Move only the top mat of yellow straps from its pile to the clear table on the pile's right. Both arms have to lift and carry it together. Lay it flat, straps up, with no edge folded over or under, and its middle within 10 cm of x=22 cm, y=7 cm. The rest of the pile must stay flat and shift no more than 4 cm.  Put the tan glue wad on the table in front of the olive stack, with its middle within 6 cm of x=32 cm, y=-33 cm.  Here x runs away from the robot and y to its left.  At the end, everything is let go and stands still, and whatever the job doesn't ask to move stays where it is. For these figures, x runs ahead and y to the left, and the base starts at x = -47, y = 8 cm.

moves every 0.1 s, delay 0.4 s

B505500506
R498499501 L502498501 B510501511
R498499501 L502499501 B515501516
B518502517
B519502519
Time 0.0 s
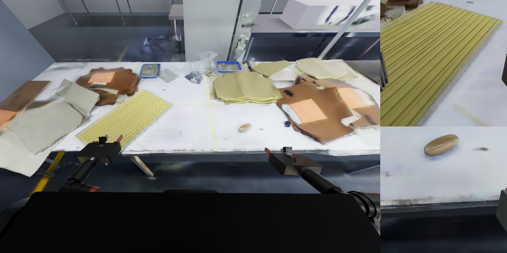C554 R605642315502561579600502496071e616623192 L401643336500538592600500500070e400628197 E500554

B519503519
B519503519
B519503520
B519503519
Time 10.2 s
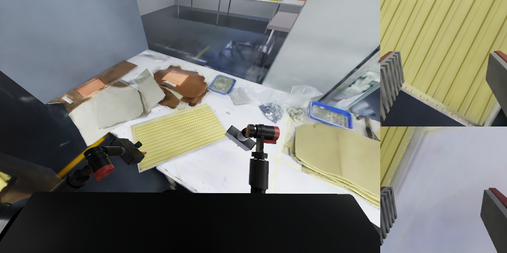C553 R560661343515593534572514432050e551621254 L424661331518588544573518434050e365624252 E500554

R490506507496504503500 L509506498496505503500
R489506508497505503500 L509506498495505503500
R490506507497505502500 L508506499495505503500
R491506507497504502500 L508506499496504503500
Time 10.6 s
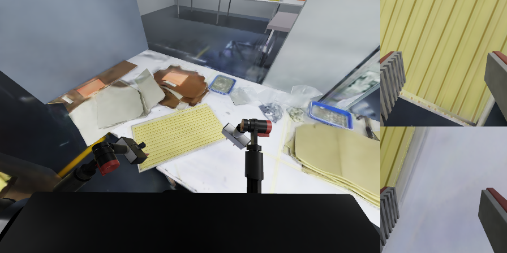C553 R556664346513595528567512427048e549618259 L427664330517592536568516428049e368623259 E500554

R491506507497504502494 L508506498496504503493
R490506507496505502494 L508506498495505503494
R490506507496505503500 L508506498495505503500
R490506508497504503500 L509506498496505503500
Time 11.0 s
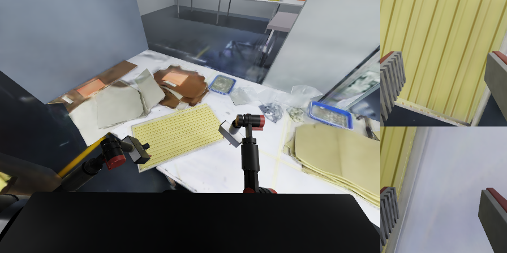C553 R552667349511597522561511422048e548615265 L431667329515595529562514423049e371623264 E500554

R491506507497504502500 L508506498496505503500
R491506507497504502495 L508505498496504503495
R491506507497504502495 L508505499496504503495
R492505506497504502500 L508505499496504503500
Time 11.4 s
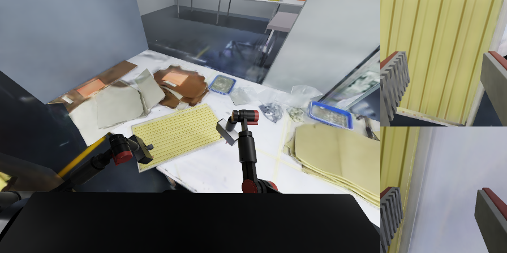C553 R548670352509598516555509417044e548612271 L434670328512597521556511418044e375623270 E500554

R492504506497504502500 L507505499496504502500e515502505
R493504505497503502500 L506504499497503502500e514502502
R494504505498503501500 L505504498497502502500
R496503504499503501500 L504503498498502501500
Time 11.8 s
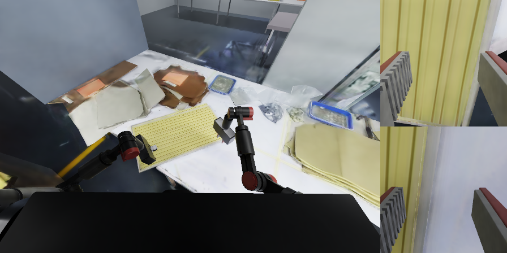C553 R543673354506599511550506413040e548608277 L437672327508599514550508414040e380622274 E500554

R496502504499502501500 L504503499498502501500
R496503503498502501500 L504503499498503502500
R496502503 L504502500498502502500
R496502503499502501500 L503502500498502501500e510502500
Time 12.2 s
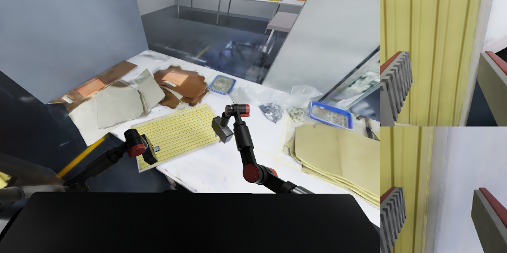C553 R541675356504600507545504411040e549605282 L439674326506599509546506411040e384622276 E500554

R496503503 L503502499e510503498
R497502503499501501500 L503502499499501501500
R498501502499502501500 L503502499498501501500
R498501502 L502502500498501501500
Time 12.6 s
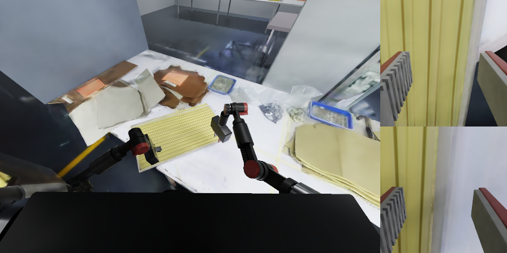C553 R539676357503600505543503410040e550603285 L441675326504600506542504410040e387622278 E500554

R498502502499501501500 L502502500
R498502502 L502501500499501501500
R498501502499501500500 L502501499
R497501502499501500500 L502502499499502501500e507502498
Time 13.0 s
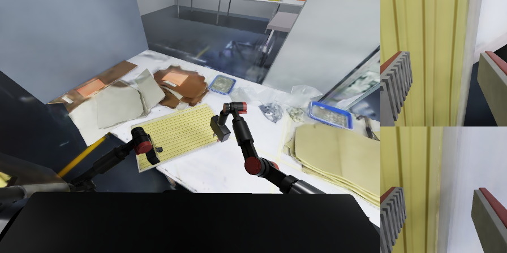C553 R538677358502600504540502409040e551602287 L442676325503600504541502409040e390622278 E500554

R498501503499501501500 L502502499e508502498
R498502502 L502502500499501500500
R498502502499502501500 L502502500
R498501502 L502502499499501501500
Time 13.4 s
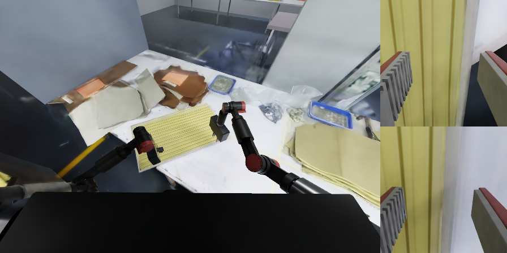C553 R537677359501600502539501408040e552600289 L443677325502600502539502408040e391622279 E500554

R498501502 L502501499
R498501501 L501500500499501501500
hold
hold
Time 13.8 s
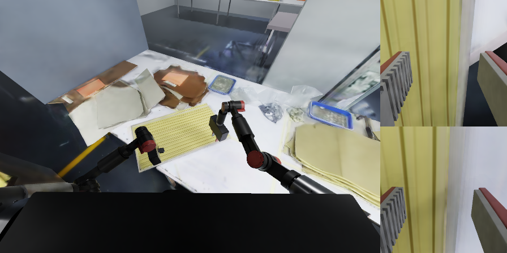C553 R536678360500600500537500407040e553598291 L444678325501600501538501407040e393622279 E500554

hold
hold
R501504499 L501505498
R502508499 L502510497500499499500
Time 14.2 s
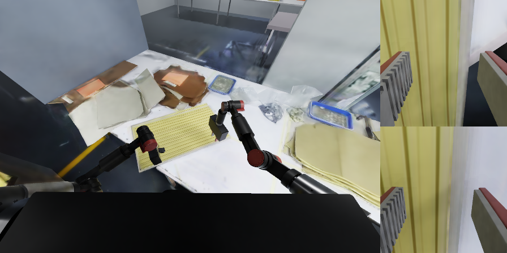C553 R535678360500600500537500407040e553598292 L444678325500600500537500407040e394622279 E500554

R502509499 L502511497
R501508498 L502509497
R501507498499500500500 L501508498
R501506499e504498504 L501507498
R501506499 L501507498e506504493
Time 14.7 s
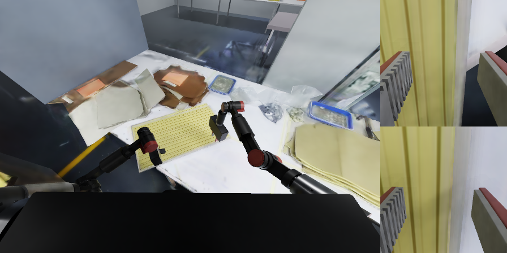C553 R536680360500600501537501407040e554598292 L445680324500600500537500407040e394622278 E500554

R501504500 L501505498500499500500e507504493
R500504500 L501505498
R500505500 L500505500
R500505499 L500505500
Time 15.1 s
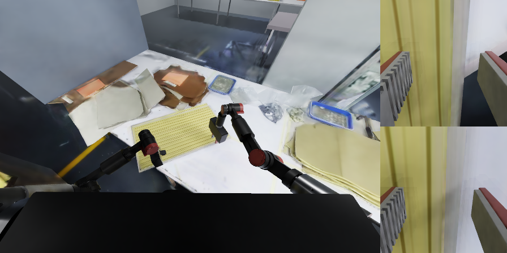C553 R536683359500600499537500407040e555598292 L445683323500600500537500407040e394623277 E500554

R500504500 L500504500
R500504500 L500504499
R500503500 L500504500
R500503500 L500504500
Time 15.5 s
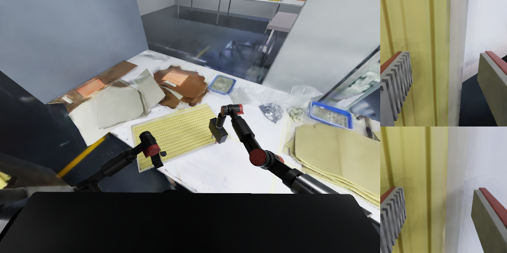C553 R536685359500600500537500407040e555598293 L445685323500600500538500407040e395624275 E500554

R501502500 L500503500
R501502500 L500502500
R500503500 L500503500
R500504500 L500503500
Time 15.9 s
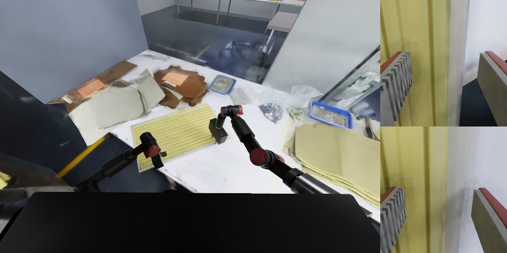C553 R536687359500600500537500407040e556598293 L445687323501600500538500408040e395624274 E500554

R500503500 L500503500e504502496
R500503500 L500504500e505502496
R500503500 L501504499
R500503500 L500503500
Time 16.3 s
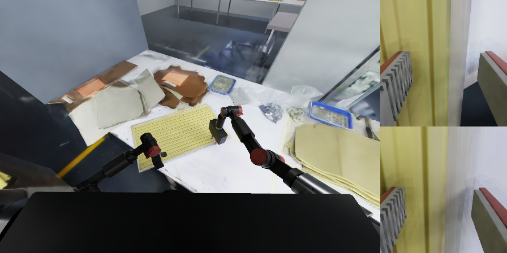C553 R536688359500600500537500407040e556598293 L446688323501600500538500408040e395624274 E500554

R500503500 L500502500
R500501500500500500461 L500501500500500500461
R500500500500500500461 L501501500500500500461
R500500500500500500471 L501501499500500500470
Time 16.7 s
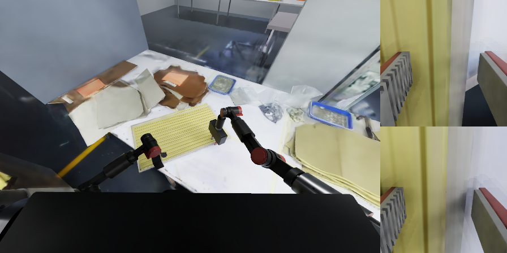C553 R536689359500600500537500407040e557598294 L445689323500600500538500408040e396625273 E500554

R500501500500500500483 L501499498499500500482
R500500500500499500492 L502500498499500500492
R500500500500500500492 L501500499500500500492
R500501500500500500492 L500500499500500500492
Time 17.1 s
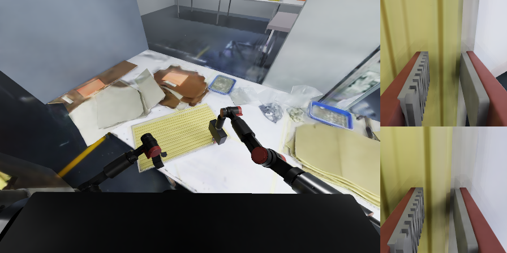C553 R536689359500600500537500407014e557598294 L445689323500600501538500407014e397625273 E500554

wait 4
R500494501501500501505 L499495501501500501505
R499488502 L499488502502500501500
R499486503502500501500 L498486503503500501500
R500486503503500501500 L498487503503500501500
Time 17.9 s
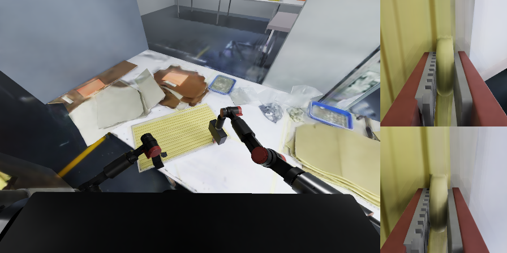C553 R536689359500600500537500407009e557598294 L445689323500600500538500407009e397625273 E500554

R499487502503500501500 L498487502503500501500
R499487502503500501500 L498486502503500501500
R499487502503500501500 L497486503502500502500
R499490502 L498489503
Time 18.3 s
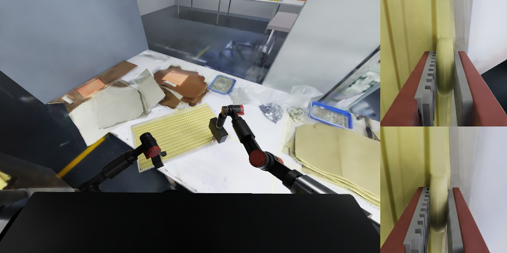C553 R536684360498600502538503407009e555600291 L445685323500600503538503408009e397625273 E500554

R499489503502500501500 L498489503503500501500e505501498
R499487504503500502500 L498488503504500502500e505502496
R499487504504500502500 L498487503504500502500
R499487504504500501500 L498486503504500502500
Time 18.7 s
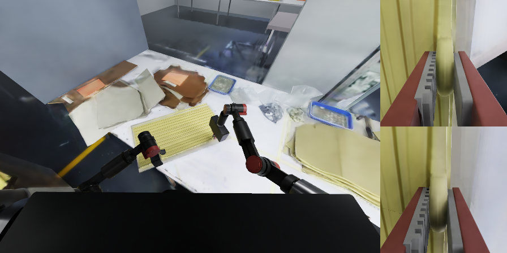C553 R535679361497600506538507408009e552602287 L445679324498600506538507408009e397625274 E500554

R499487503504500501500 L497487503504500502500
R499487504504500502500 L497487504504500502500
R499487504504500502500 L497487504503500502500e508501498
R500490503 L498490503502500502500e509502496
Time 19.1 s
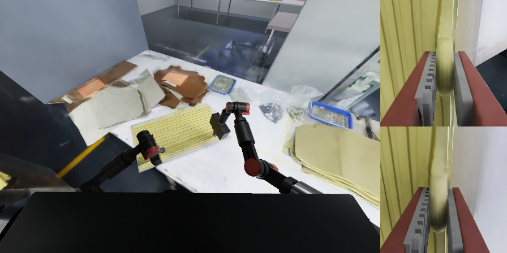C553 R535673363494599511538512408009e550603285 L444674326496599512538513408009e399625273 E500554

R499490503503500501500 L498490502504500502500
R498488505505499502500 L497488504505500502500
R498487506506499502500 L496487504505499503500
R498487506506500502500 L497487504505500503500e508502496
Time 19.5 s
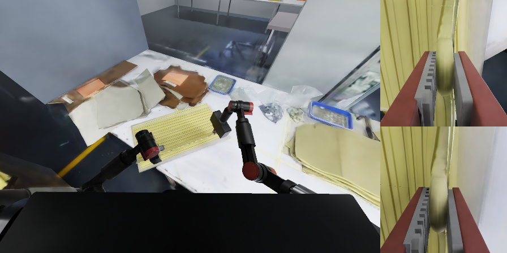C553 R534668364492598516537518409009e548604283 L444668328493598517537519409009e400625274 E500554

R498488505505500502500 L497487505505500502500e509502495
R498487506505499502500 L498488504505499502500
R499492504503499501500 L498493502503500502500
R499493504504500502500 L498493503504500502500
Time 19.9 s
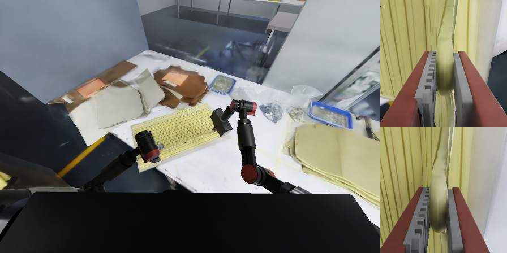C553 R533663366489597523537526411009e547605280 L443663329490597524537526411009e401625274 E500554

R498490506506500503500e503506495 L497489505506500503500e508502494
R497488506506499502500e503506495 L496487506506500503500e510503493
R497488506506499502500 L498488504506499503500
R497488507506500503500 L497488505506499503500
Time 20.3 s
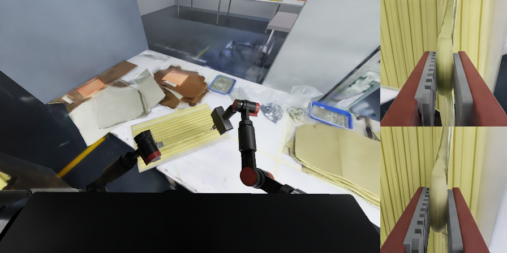C553 R533659368486595529536532413009e546605278 L442659331488595530537533413009e404625273 E500554

R499492505504500502500 L498492504504500502500
R498492505504500501500 L497492504504500502500e509502493
R497490507506500502500 L497489505505500503500e511503490
R497488508507499503500 L497489505506499503500
